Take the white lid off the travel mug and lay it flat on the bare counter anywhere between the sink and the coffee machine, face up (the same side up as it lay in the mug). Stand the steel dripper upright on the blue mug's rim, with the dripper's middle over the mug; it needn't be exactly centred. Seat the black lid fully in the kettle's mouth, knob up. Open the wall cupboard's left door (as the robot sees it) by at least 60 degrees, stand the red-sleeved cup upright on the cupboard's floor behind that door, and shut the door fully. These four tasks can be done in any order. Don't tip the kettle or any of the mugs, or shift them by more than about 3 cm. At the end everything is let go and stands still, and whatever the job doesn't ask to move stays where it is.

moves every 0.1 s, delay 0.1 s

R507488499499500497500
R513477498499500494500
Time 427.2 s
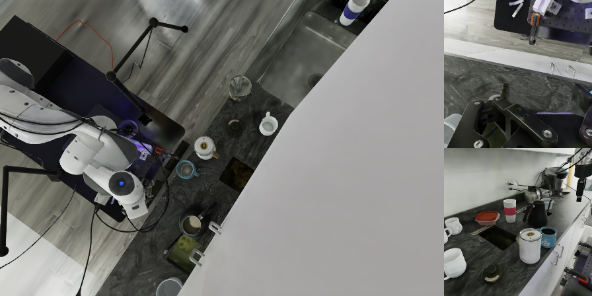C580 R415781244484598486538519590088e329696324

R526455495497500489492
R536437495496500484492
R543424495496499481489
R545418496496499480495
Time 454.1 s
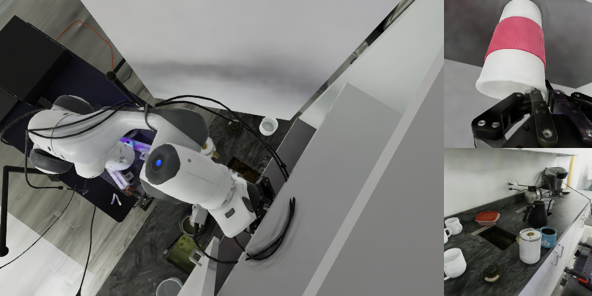C580 R533671239565571474527510596011e390683289

R499502501
R499502501
R499501501499500500521
R499501500500500500521
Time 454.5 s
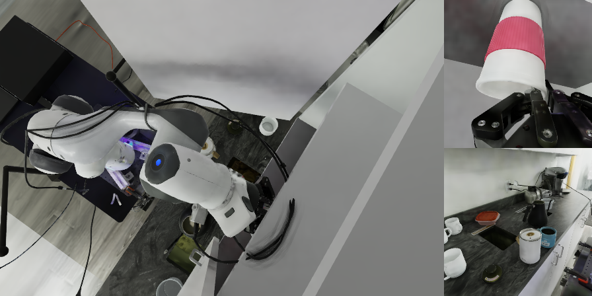C580 R533671239565571474527511596012e390682289

R499501500500500500520
R499500500500500500511
R491490504
R482480508
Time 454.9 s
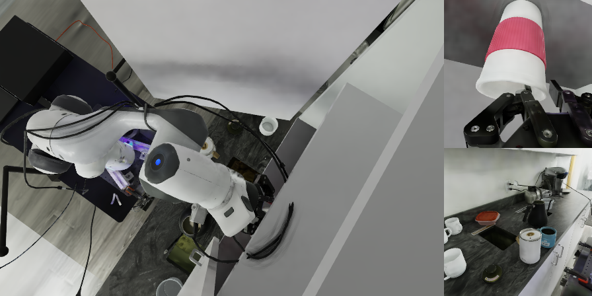C580 R532671239565571474527511596032e389682289

R468469514
R455463520501502501500
R438465529503505501495
R427468537503507500495
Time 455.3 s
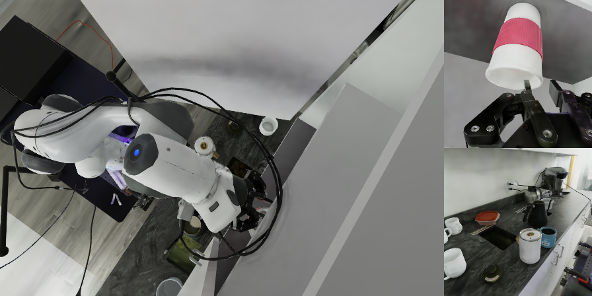C580 R525663242566570472527513595032e383681289

R419475543504508500494
R414481546504508500500
R412488547504508500494
R412492547504509500500
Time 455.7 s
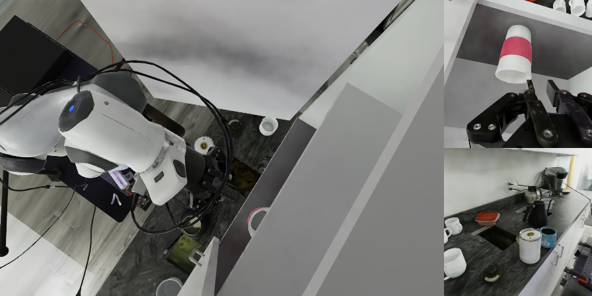C580 R500651255565569468535510593025e363681289

R413498548503510499493
R414502547503511499500e434515516
R415507547502511500494e437518520
R416511546502512500500
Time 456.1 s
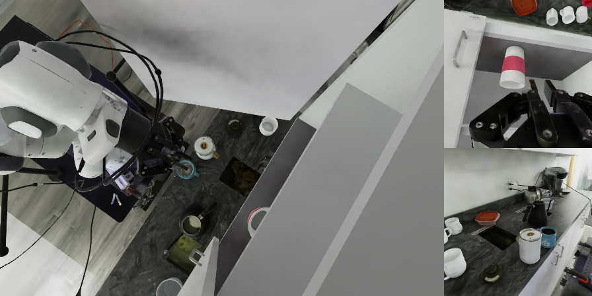C580 R478648268564569466541506591018e346683289

R418516547501512500493
R420519547501512500500
R421520547501513500494
R422520547501513500500
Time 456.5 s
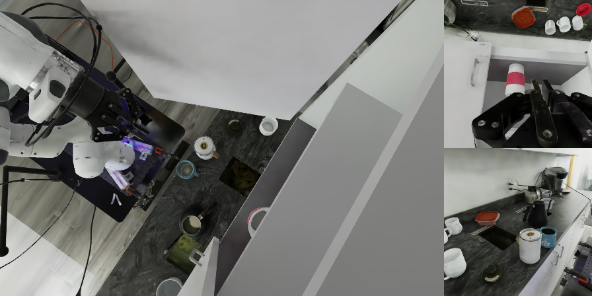C580 R453651284562568462549504587011e329690293

R423520548502513499494
R424520549502512499500e465529534
R431520553503512500492e472526539
R438519557503512500500
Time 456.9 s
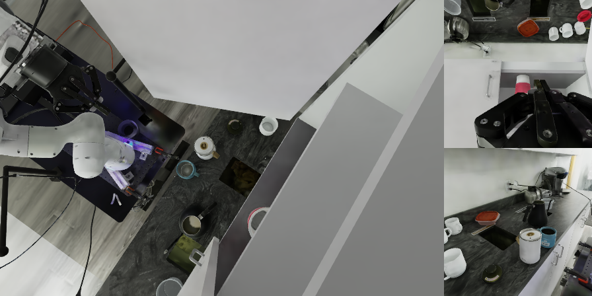C580 R430655298560567456557502582004e317698298

R470516564503514501500
R499512571503515502500
R532507574503515503500
R554502574503516504500
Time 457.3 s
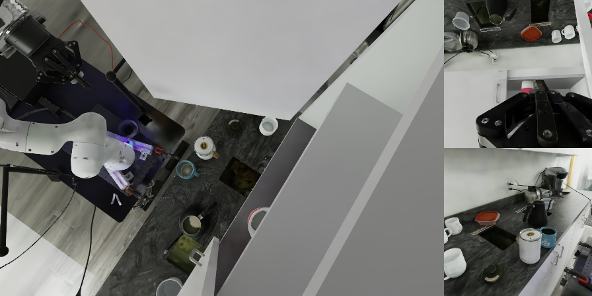C580 R418660316557564449566500575000e314703309

R568498570504515505500
R574496566506515505500
R574495542507513505500e598466542
R572494520508511505500e592472529
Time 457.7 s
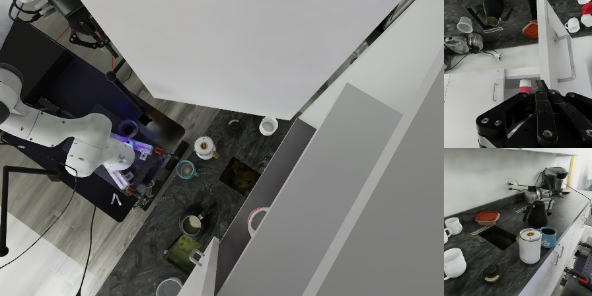C580 R435662336549562439577501563000e329696324

R557493502509508505500
R542494495509506504500
R523495498508503503500
R510496502507501503500
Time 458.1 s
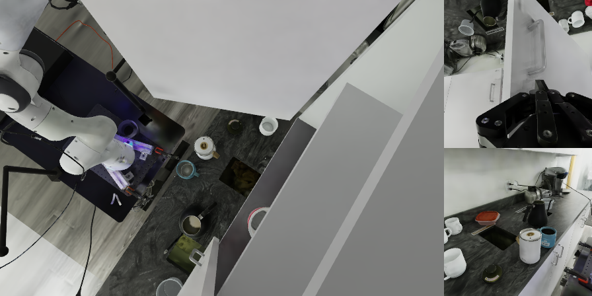C580 R454661337542564436583501556000e347691332

R502497505506500503500
R500497505505500503500
R501499503505501503500
R503500502505501503500
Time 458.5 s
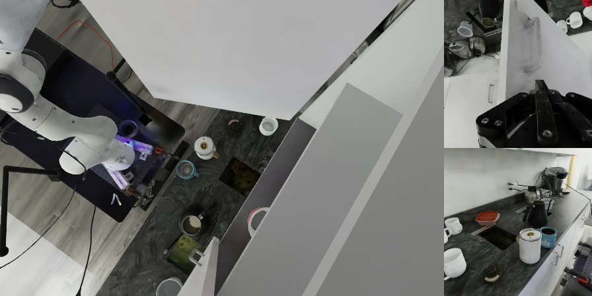C580 R453660338542565436583501556000e350690331

R504499501505500502500
R504497502504499501500
R501497503503499500500
R498498505
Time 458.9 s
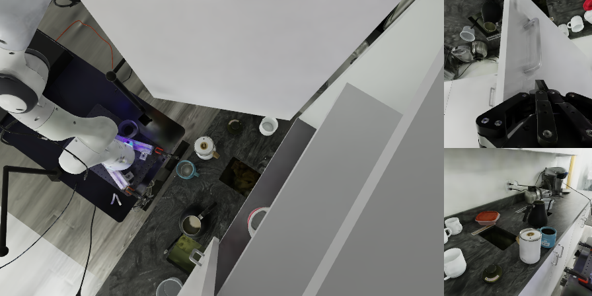C580 R455660337540568438584501555000e353689331

R497499504
R497500503
hold
hold
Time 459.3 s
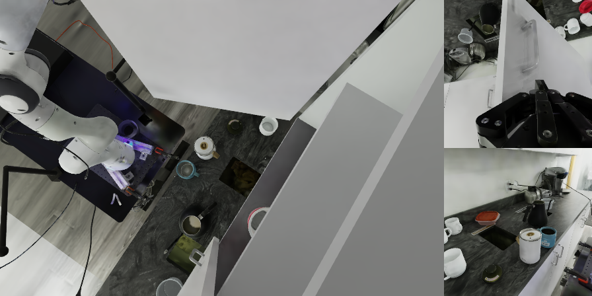C580 R454660338540569440583500556000e353689330

R499501498
R499501498
R498501491
R497501483
R496501476
R496501473499498500500
R496500463499495500500
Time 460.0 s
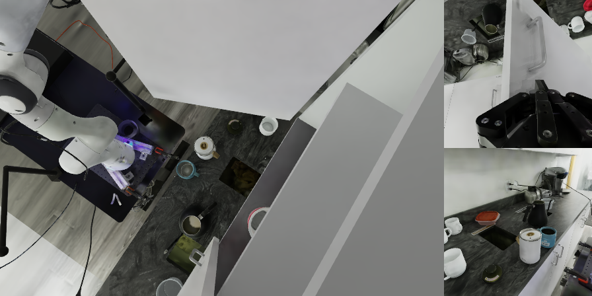C580 R453660334539569439585500553000e351689330

R496500452499492500500
R496501438498491500500
R497502429498491500500
R500504425497490500500
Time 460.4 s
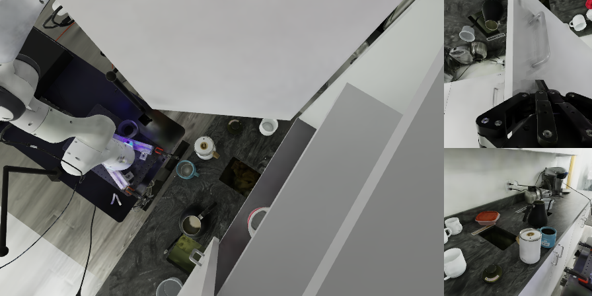C580 R452659321541570441582499557000e344690325

R503506424497490500500
R507507425497490500500
R511508427496490500500
R516508428496489500500
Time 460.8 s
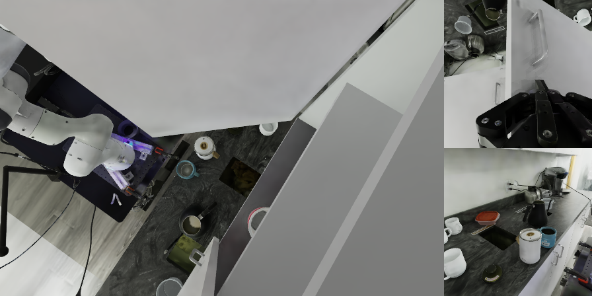C580 R452658297546570445578497563000e335691319

R519507429496489501500
R524507430496489501500
R528506432496489501500e500495480
R534506434495489501500e507491479
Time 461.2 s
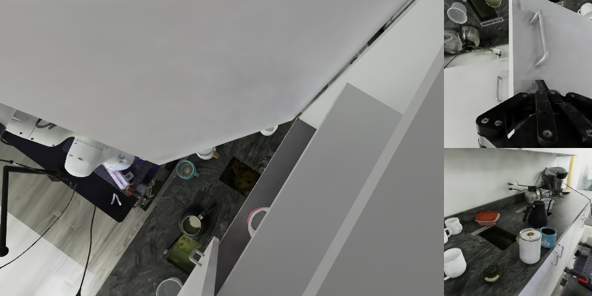C580 R456658275551569449573497568000e333690314

R539506436496489501500
R545506439496489502500
R550506440497488502500
R555506443497488502500
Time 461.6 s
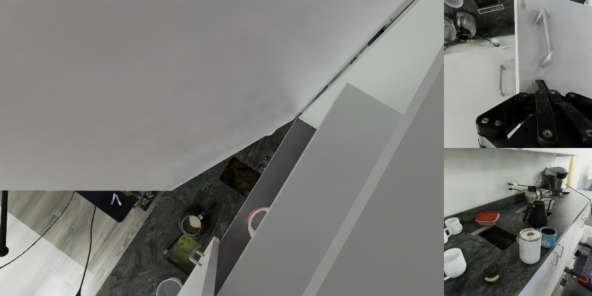C580 R464659256554568451568498573000e336688309

R559504446498488502500
R562503451498488502500
R565501454498488501500
R561500462498489501500
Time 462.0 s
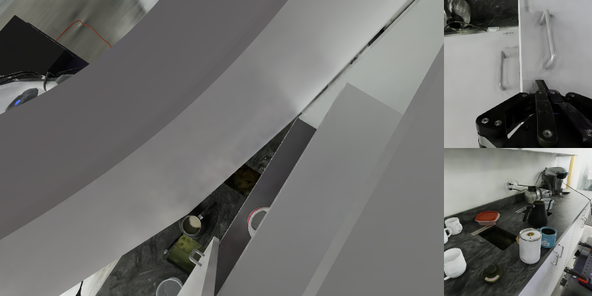C580 R477660239557568455563498578000e345684302

R557500469498490501500
R550500478498491501500
R544499485498492501500
R538499490497492501500
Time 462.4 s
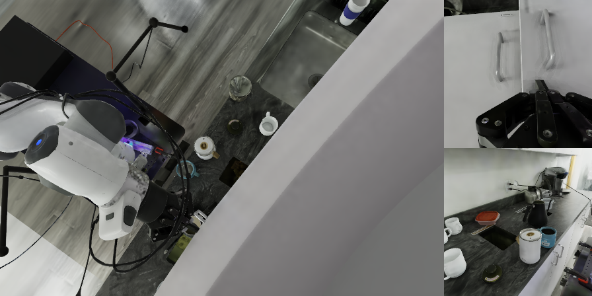C580 R486660230559569458560498580000e354681297

R535500493497493501500
R532501495497493501500
R531502495498494501500
R527502498498494501500
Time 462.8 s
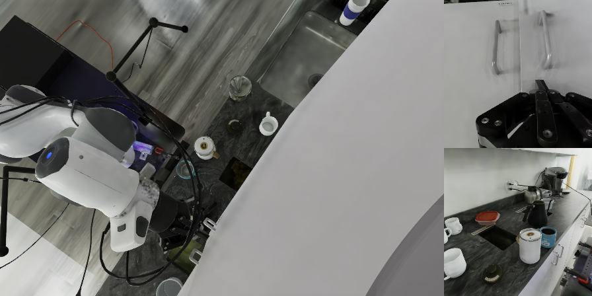C580 R491659227560569459558498582000e359680295

R524502500498495501500
R521503502498495501500
R519503503498495501500
R518504504498495501500
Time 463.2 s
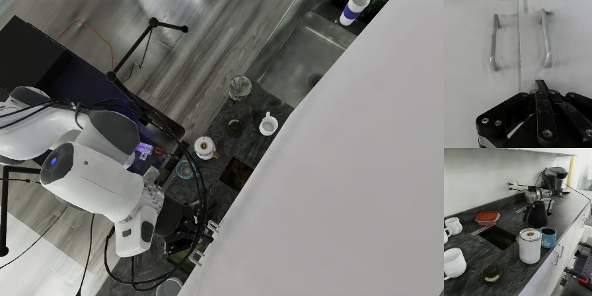C580 R493659225560569459557498582000e362680294

R517504504498495501500
R515504503498496501500
R511503501
R506501500
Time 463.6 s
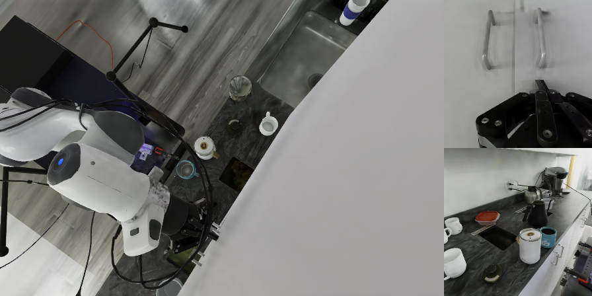C580 R497660226561569461554500584000e363680293

hold
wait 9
R490500506
R479501513
R464507528500500500514
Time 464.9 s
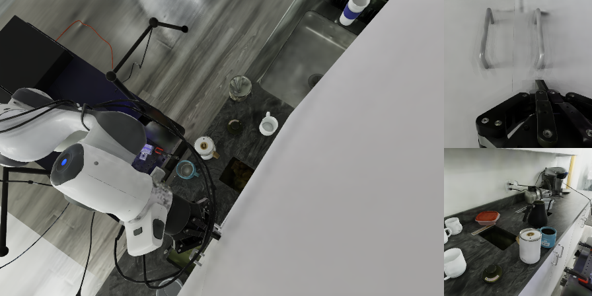C580 R497660227561569461553500585000e363680293

R448515541501500501500
R454535554504498503500
R465553561506497506493
R481569564508495508494
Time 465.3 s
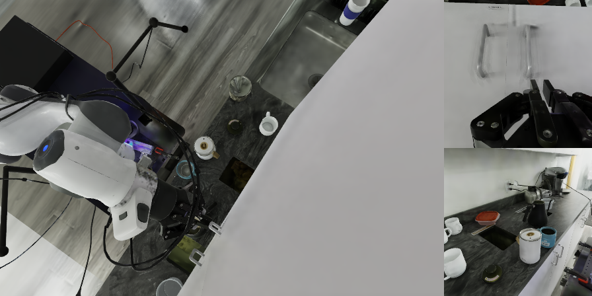C580 R490662236563569465550499587013e355681295

R494578565510494509500
R500581564511494509505
R503580562511494509500
R504577561511494508505
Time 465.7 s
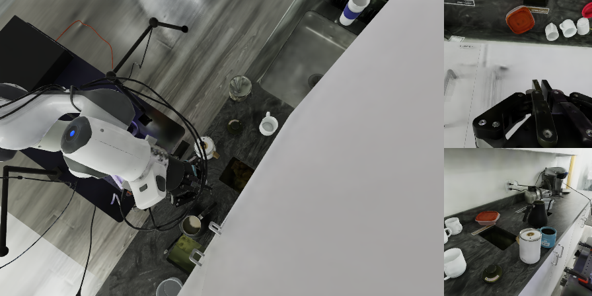C580 R492682254559578477542495591010e348682297

R504574561511494507500
R504573561511494507500
R504572560511494507500
R505572559511494508500
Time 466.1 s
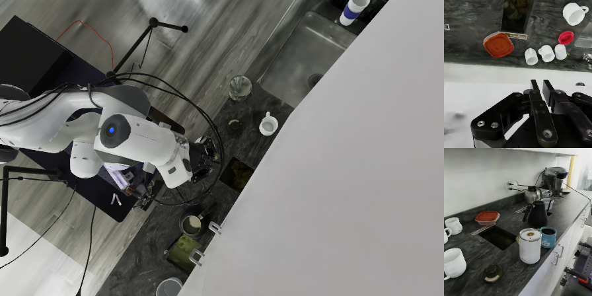C580 R496703273553584492533488594014e348682296

R507573559511494508500
R509573558510494508507
R510573557510493508507
R510572557510493509507
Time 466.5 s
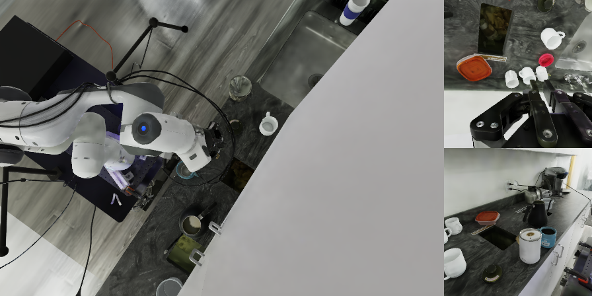C580 R501726293545589508525479594021e353681294

R510572556510492509500
R510571556510492509500
R511571556510492508500
R511571555510491508505
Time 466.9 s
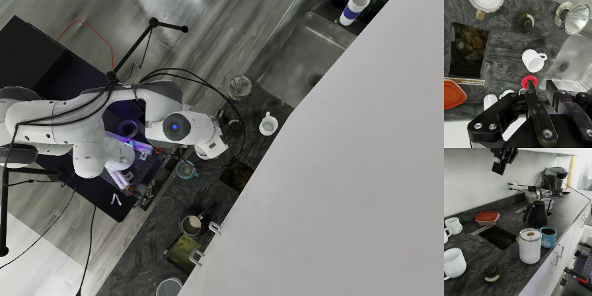C580 R505744309536591521520471594023e362680294

R511571555509491509505
R511571554509491509506
R512570554509491509500
R514568554510491508500
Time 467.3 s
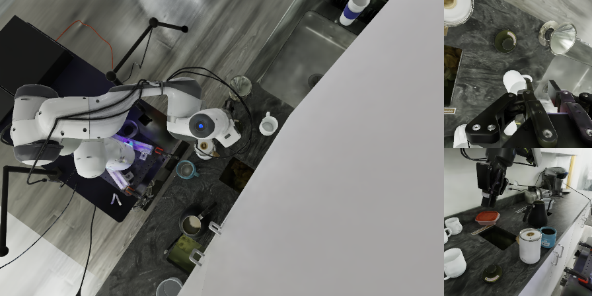C580 R509765326526591534513462592029e376680296

R516567554510492508500
R517566555509492508505
R517566556509491509505
R517561552508492508505
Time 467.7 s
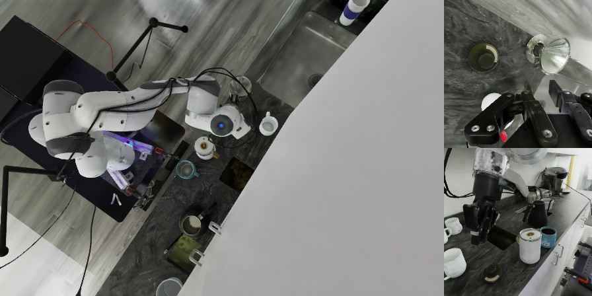C580 R514787345513588546507453588035e396685301

R516555548508493507500
R512541537507495506500
R509529529506496505500
R504513517504498503500
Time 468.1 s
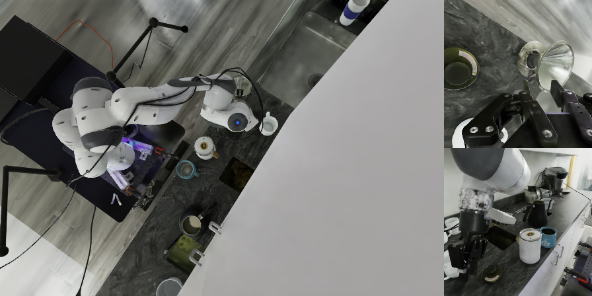C580 R518802356506585552505448585036e409691305

R500502510503499502500
R496495505502499502500
R493493503
R491494503502500503500
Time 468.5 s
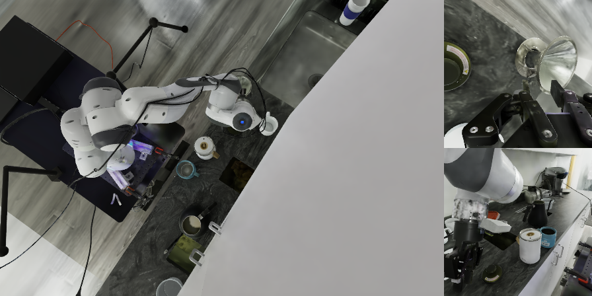C580 R521806359505585553504447585036e414694307

R490495502501500503500
R491496501501500503500
R492496500
R494496499
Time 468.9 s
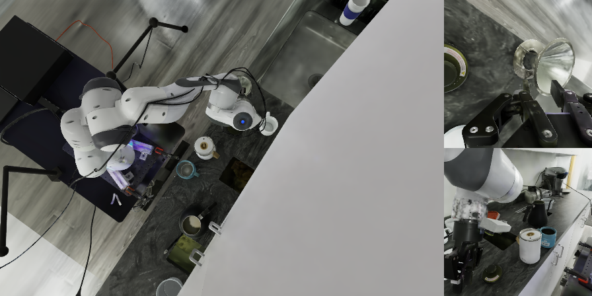C580 R519805360503584554503446584036e414694306

R495496498
R496497499
R496499499
R496501498
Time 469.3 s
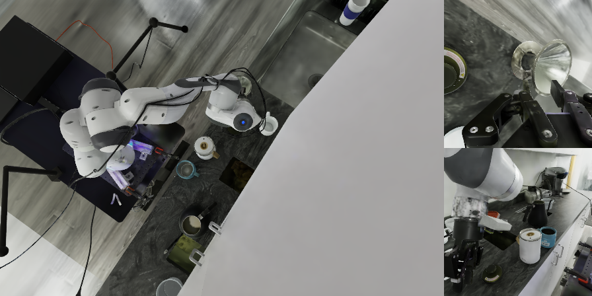C580 R519804360503584555505445583036e414694306

R497502498
R498502498
R500501498
hold
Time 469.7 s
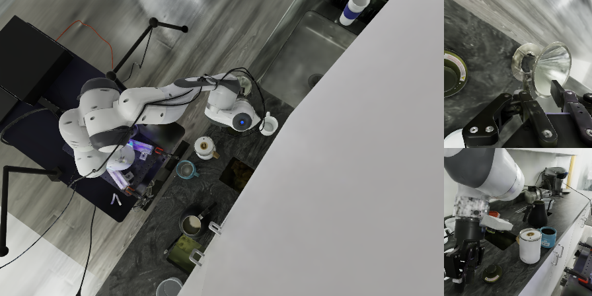C580 R518804360502584555505445584036e413693306

R501501499
hold
hold
hold
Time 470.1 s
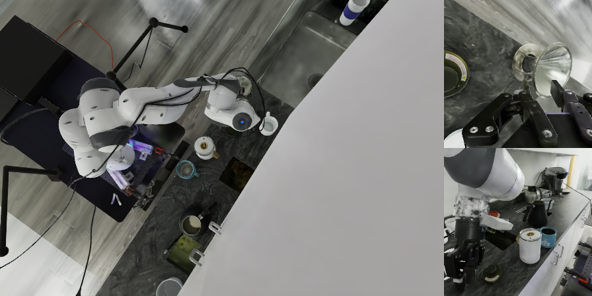C580 R518804359502584554505446584036e413693306

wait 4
R503508505500497499500
R503516510500495499500
R504524515500494499500
R505531518500494499500
R508533518500495499500
R510531518501496499500
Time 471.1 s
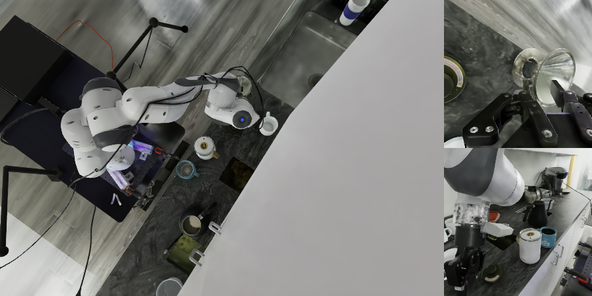C580 R516809362500584554503446584036e415695307

R511525516501497498500
R511520515501498498500
R511514512502498498500
R511509510502498498500
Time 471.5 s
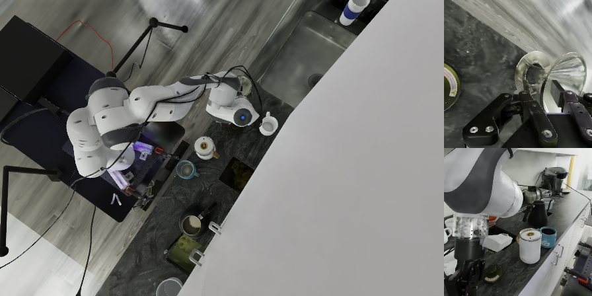C580 R516815365499585553501447585036e418697308

R511506508502498498500
R510505507502498498500
R510505507502499498463
R509506507502499498463
